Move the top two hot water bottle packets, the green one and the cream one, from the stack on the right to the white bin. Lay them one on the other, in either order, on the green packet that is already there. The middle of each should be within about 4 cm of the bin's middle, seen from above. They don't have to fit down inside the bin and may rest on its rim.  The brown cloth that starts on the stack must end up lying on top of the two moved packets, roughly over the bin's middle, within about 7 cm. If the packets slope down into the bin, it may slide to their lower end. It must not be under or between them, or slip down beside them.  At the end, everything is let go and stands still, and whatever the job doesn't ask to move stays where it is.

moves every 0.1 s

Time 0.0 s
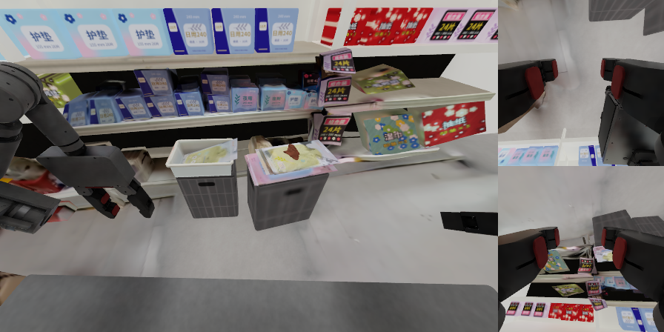C543 R632589296503583555400501505106e674535205 L393637333499600502600501498106e357574301 E500543

R499500500500501501500e500501500 B500500498
R497501503500502504500e501503501
R494502505500504508500e502507502
R490502506499507512500e503509502
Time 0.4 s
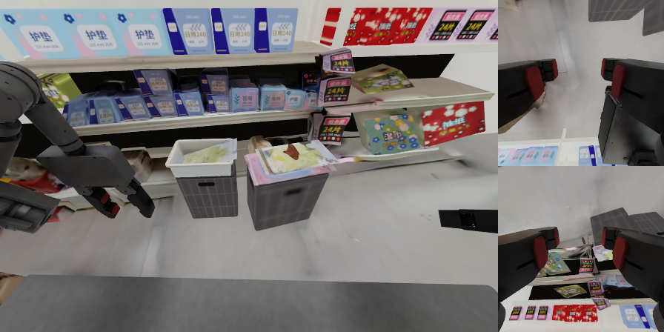C543 R630589297500584555401493509106e675537205 L393636333499600502600501498106e357574301 E500543

R487503508499510516500e504512503
R485503511499512519500e505517504
R484502513498513522500e506520505
R482501515496515526500e506523505
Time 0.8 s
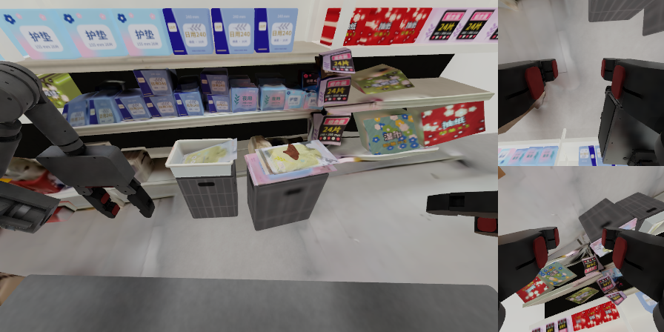C543 R624590302484582555410465527106e677545207 L393636333499600502600501498106e357574301 E500543

R481501516495517528500e505524505
R480501518494518530500e504528506
R481500520492519532500e504530507
R482499522490520533500e502531508
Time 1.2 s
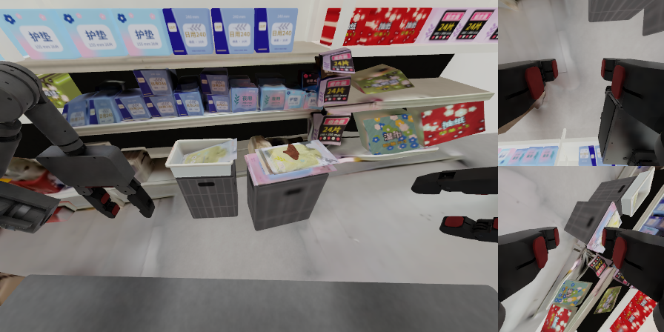C543 R616590309463575554445435553106e679557209 L393636333499600502600501498106e357574301 E500543

R482499524488520535500e501533510
R482499526486520536500e500535510
R484500527484521537500e498536511
R485501528481520537500e496537511
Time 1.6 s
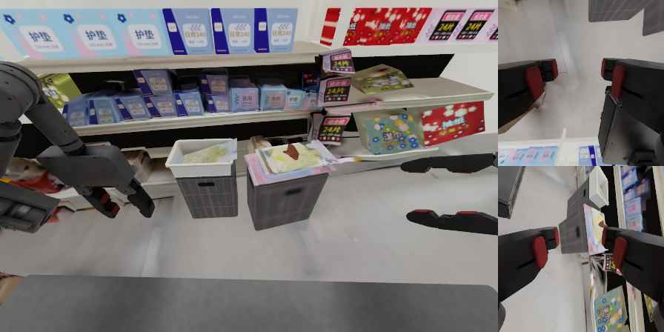C543 R608589320442561554502435576106e679572214 L393636333499600502600501498106e357574301 E500543

R487503530479519537500e494535513
R487505531478519537500e492537513
R487509531476517537500e489538512
R488511531475516536500e488535513
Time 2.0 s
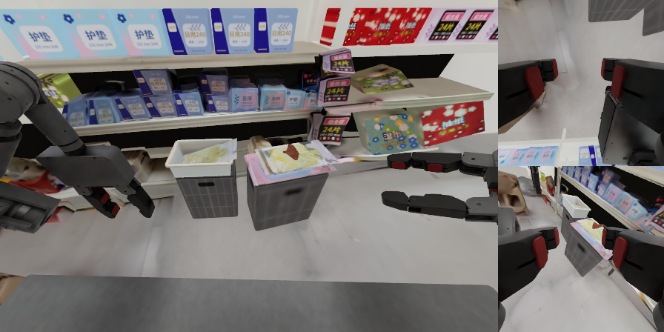C543 R603591333427542555550477584106e675587220 L393636333499600502600501498106e357574301 E500543

R487514531473514535500e486535513
R485518530472512534500e484533515
R484520530472511533500e482532513
R483521529472510531500e481531512
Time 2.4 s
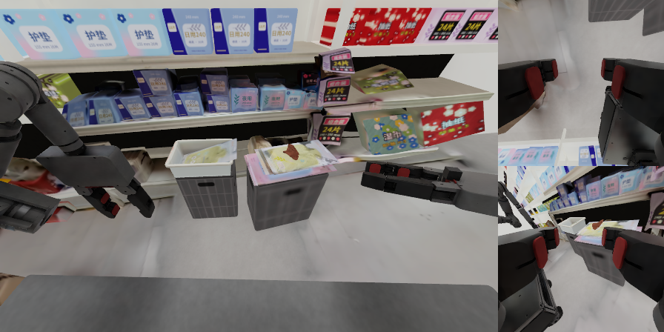C543 R596598345420525554560539570106e669601226 L393636333499600502600501498106e357574301 E500543

R480524527472509530500e480529512
R478525525473507528500e480527511
R477526523474505526500e480524512
R476525520475504523500e480522512
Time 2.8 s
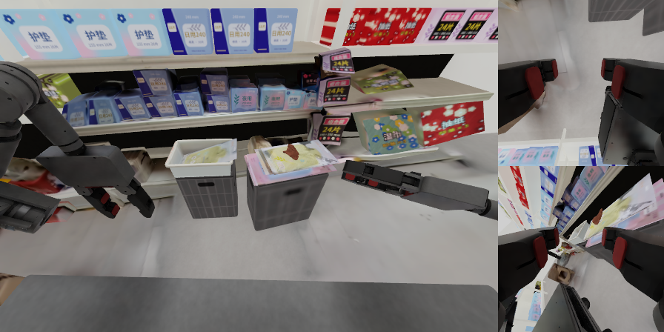C543 R587607355417512555540582542106e660611231 L393636333499600502600501498106e357574301 E500543

R476524517477503521500e481519509
R477524515479503519500e482517508
R477522513480502517500e483515507
R479519511483501514500e485512507
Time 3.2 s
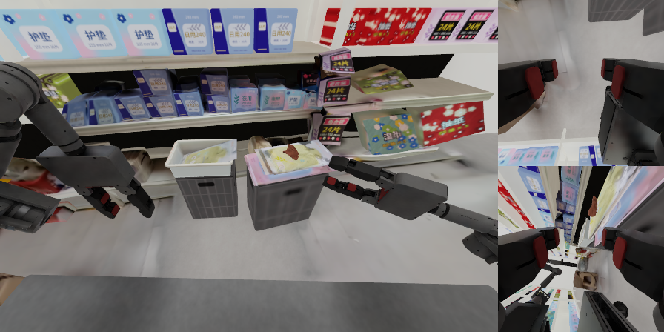C543 R577616362416505554515598514106e653618235 L393636333499600502600501498106e357574301 E500543

R481517509485501511500e487510506
R485514506488501509500e490508503
R490511504492501506500e493505502
R494509503495500503500e496503501
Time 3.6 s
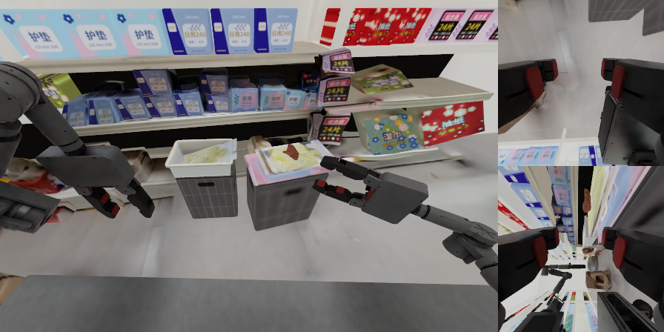C543 R571620364416503554503600500106e649621237 L393636333499600502600501498106e357574301 E500543

R498506501e499501501
R501504500
R502503500
R501503501
R501504501
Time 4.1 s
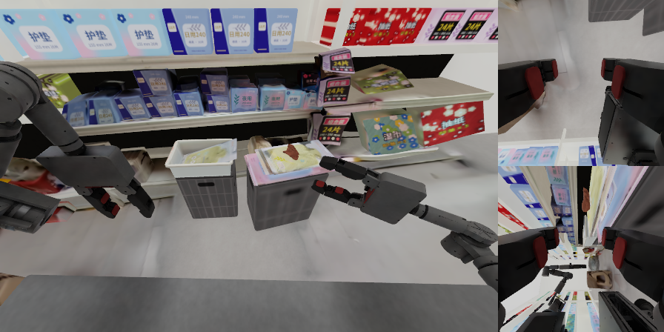C543 R571620364416503554503600499106e649621238 L393636333499600502600501498106e357574301 E500543

R501503500
hold
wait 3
L502500502500499500500e501500501
L509499508502496499500e505500503
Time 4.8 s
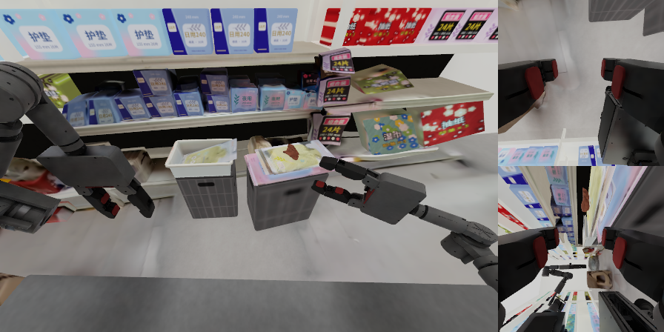C543 R571620364416503554503600498106e649621238 L394636333499600503600501499106e358574301 E500543

L519498516503491497500e509500506
L528497523504487496500e514499509
L534494529506485495500e518497512
L542491535507482494500e522496513
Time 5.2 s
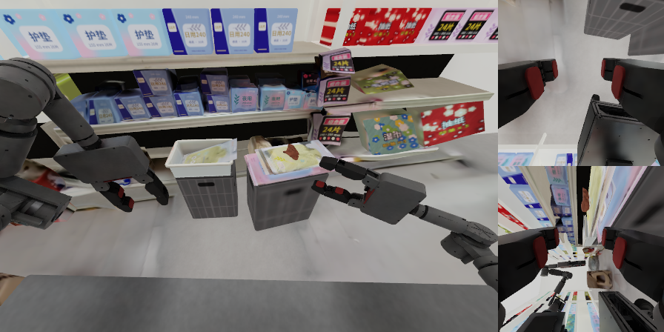C543 R571620364416503554503600498106e649621238 L406634344504599510598494519106e364573305 E500543

L547489538507480493500e526494515
L551486540507479492500e528493515
L555482541508478491500e531492515
L557479541508477490500e532491513
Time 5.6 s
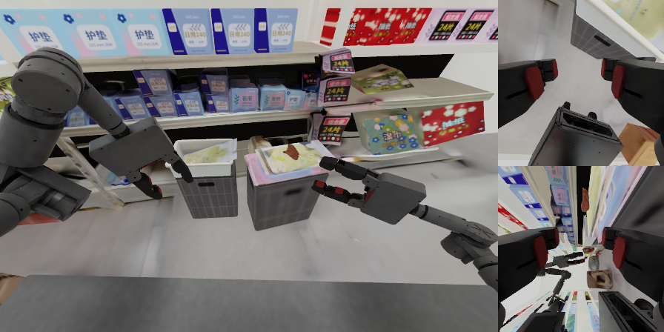C543 R571620364416503554503600498106e649621237 L429628360511597523585479548106e376570311 E500543

L557477540508478489500e532489512
L556475537508479489500e531489510
L554473533507480489500e531488508
L552472530507483489500e530488507
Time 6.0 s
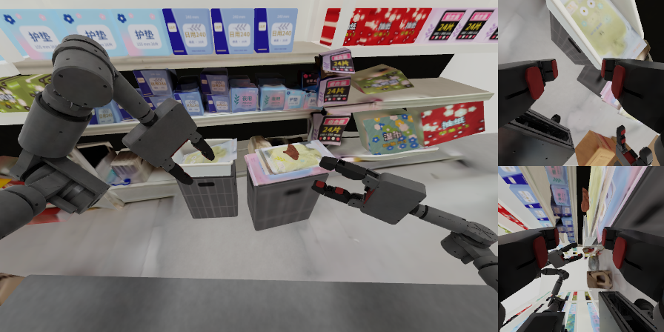C543 R571620364416503554503600498106e649621237 L452617374518591537562460568106e389565315 E500543

L545474525506485490500e526490505
L541476520505487491500e523491503
L534479516504490492500e519492502
L525484511503493494500e513495501
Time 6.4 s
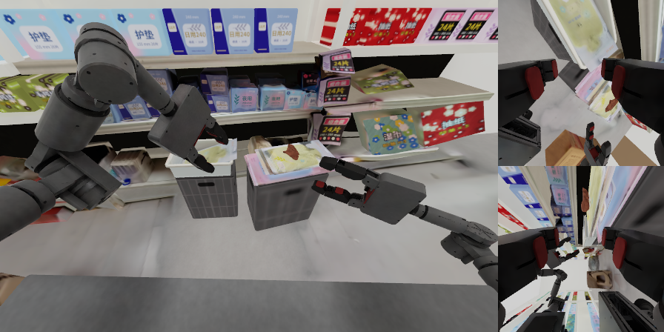C543 R571620364416503554503600498106e649621237 L469608382522586546543449574106e398561316 E500543

L514491506502496496500e507498500
L505497502e502500500
hold
hold
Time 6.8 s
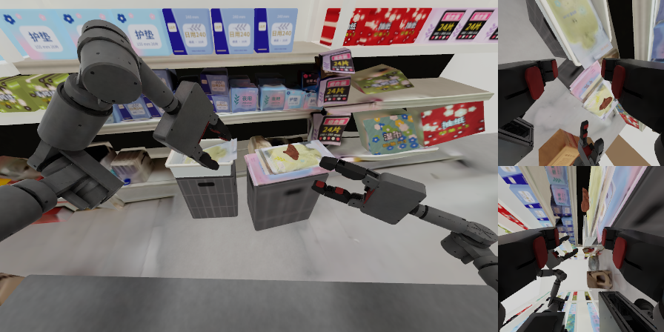C543 R571620364416503554503600498106e649621238 L471606383523585548540447574106e400561316 E500543

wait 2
B503496500
B505492500
B507487500
B509484500
B509482500
B510482500
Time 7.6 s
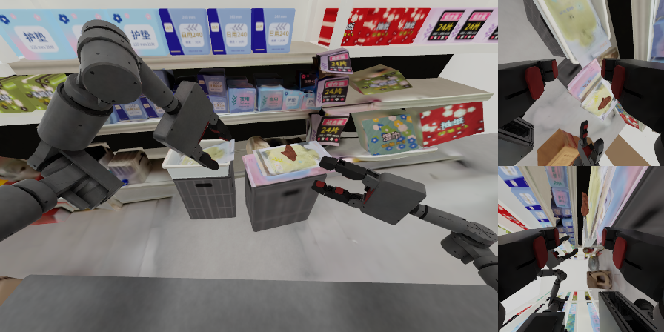C543 R568622370416503553503600498106e646622244 L468607388523585548540447575106e397562320 E500543

B510482500
B510482500
B510481500
B510481500
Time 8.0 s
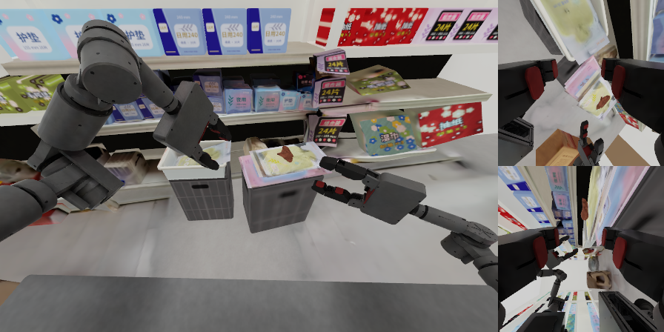C544 R569619367416503554503600498106e646620239 L469605386524585548541447574106e397560320 E500543

B510481500
B510482500
B510482500
B509482500
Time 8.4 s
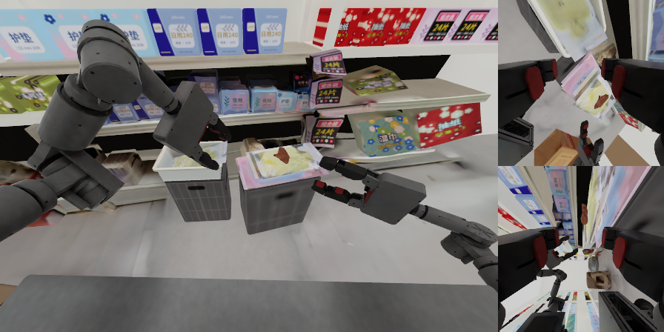C543 R571615370416503554503600498106e649615243 L472600389524585548541447574106e400555322 E500543

B509482500
B509481500
B510481500
B510481500
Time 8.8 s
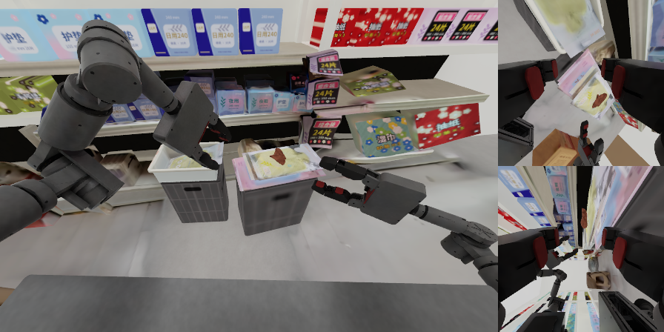C543 R571622365416503555503600498106e647623238 L471607385524585547541447574106e399562319 E500543

B510482500
B510482500
B510482500
B510482500
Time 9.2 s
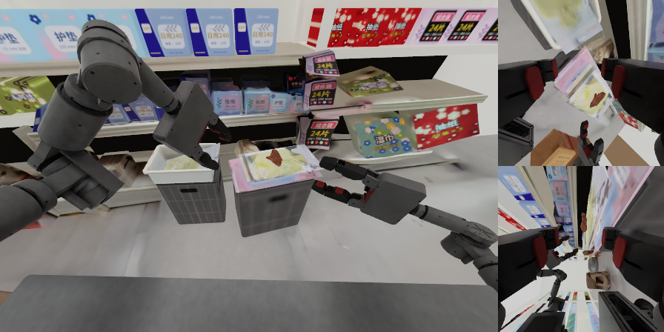C543 R571619368416503554503600498106e649620241 L472605387524585548541447574106e400560320 E500543

B510482500
B510482500
B510482500
B510481500
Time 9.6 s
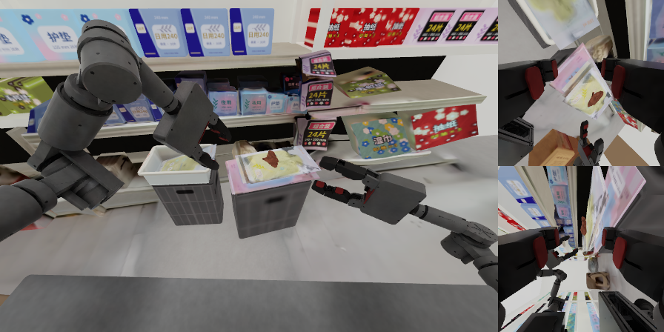C543 R569620366416503554503600498106e646621239 L469605386524585548541447574106e398560319 E500543

B510481500
B509481500
B509481500
B509482500
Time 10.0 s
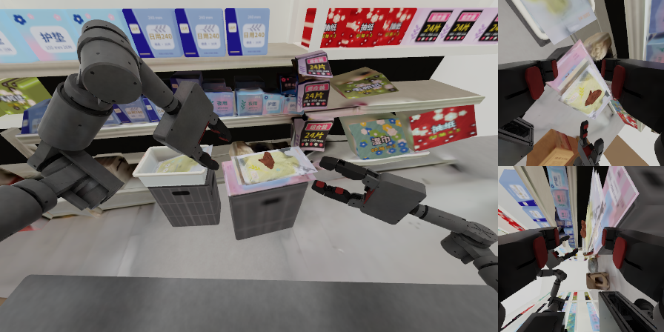C543 R570620367416503554503600498106e647621240 L470605387524585548541447574106e398560320 E500543

B510482500
B510482500
B510482500
B510482500
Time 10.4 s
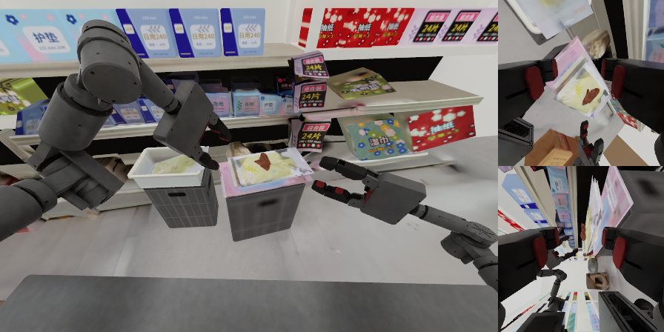C544 R571625367416503554503600498106e649625240 L471610386524585548540447574106e400565319 E500543

B510482500
B510482500
B510481500
B510481500
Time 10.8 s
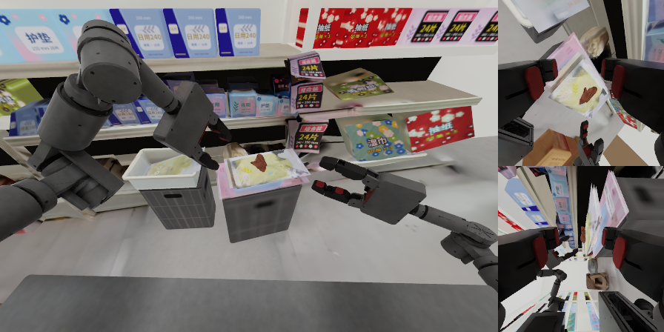C543 R572620367416503554503600498106e650621240 L472606386524585548540447574106e401561319 E500543

B510481500
B510482500
B510482500
B509482500
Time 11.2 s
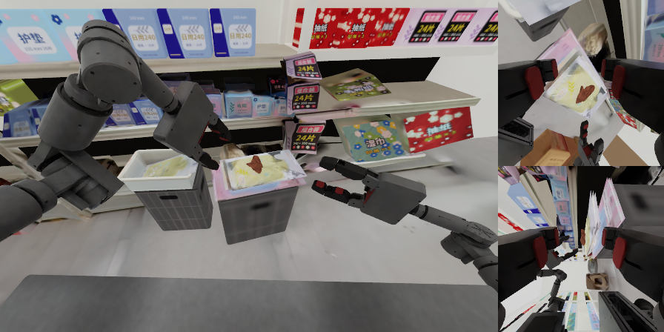C543 R567622369416503554503600498106e645622241 L467607388524585548541447574106e396562321 E500543

B509482500
B509482500
B510482500
B508486500
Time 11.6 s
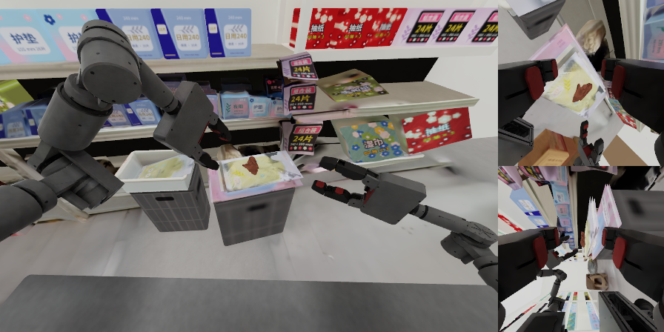C543 R571616363416503554503600498106e649617236 L471601382523585548540447575106e399556314 E500543

B505490500
B503494500
hold
hold
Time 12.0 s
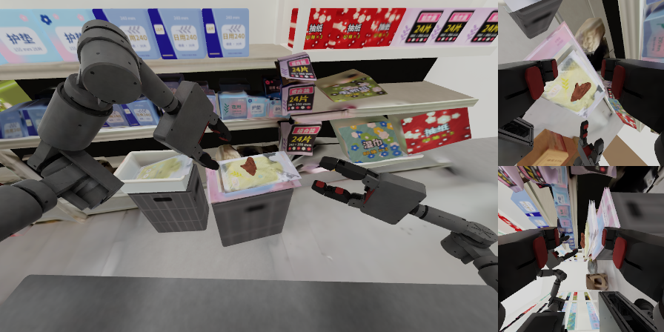C543 R572621366416503553503600498106e650622240 L472606384523585548540447575106e401561317 E500543

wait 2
R497501505501499502500 L499504500
R494503510502498503500 L497508501
R492504511502497503500 L496510501500499500500e507517499
R491502511502497503500 L496511500e509520498
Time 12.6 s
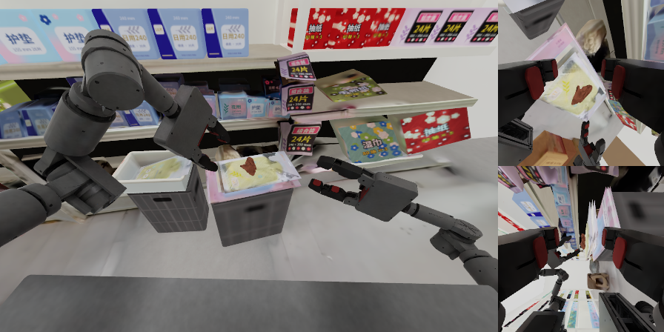C543 R570623370414499551499600500106e647622247 L470610385522585548539447575106e402565316 E500543

R493503512501497503500 L496510501
R492503512501496503500 L496510501
R492503511502497503500 L497510500500499500500
R492501510502497503500 L496510500e505514498
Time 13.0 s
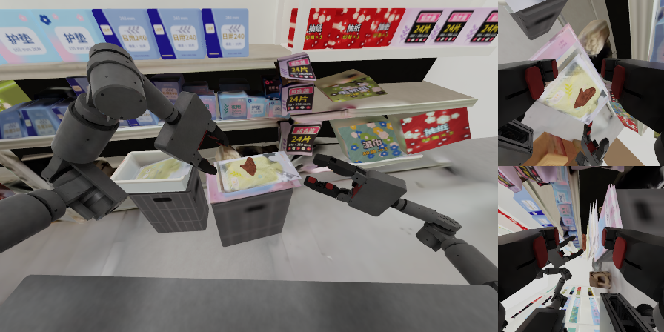C543 R567624375412494547495600502106e644622257 L469614385522585548538447576106e402570316 E500543

R494501507501498502500 L498507500e507513498
R494500505501499501500 L499507500
R493501504501499501500 L499507500
R492501504 L499507500
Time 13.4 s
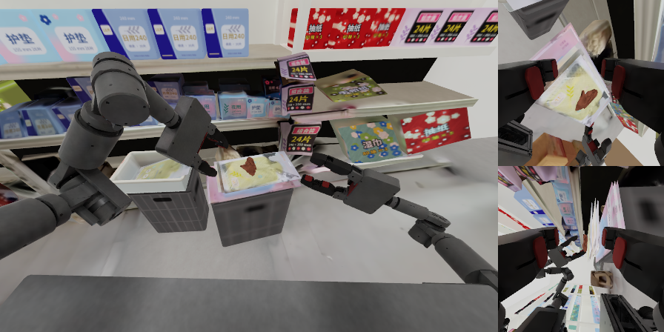C543 R565624377411492546493600503106e641621263 L468617385522585548538447576106e403574315 E500543

R492500504 L499506500
R494500504500499501500 L499505500
R495501503 L499505500e505508498
R495500502 L499505500e506508498
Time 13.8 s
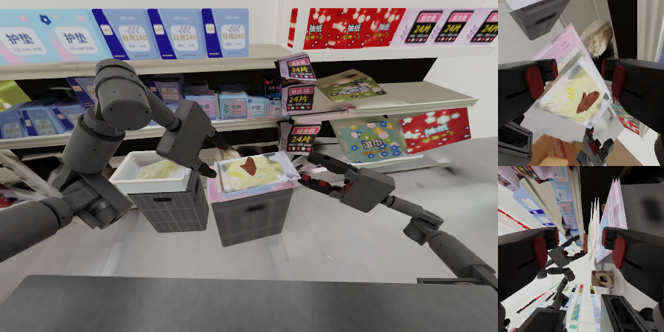C543 R562625379411491545491600503106e640620266 L468619385522585548538447576106e403576315 E500543

R495500502501499500500 L500504501
R496500502 L500503500
R496500502 L499503500
R496501502 L499503500
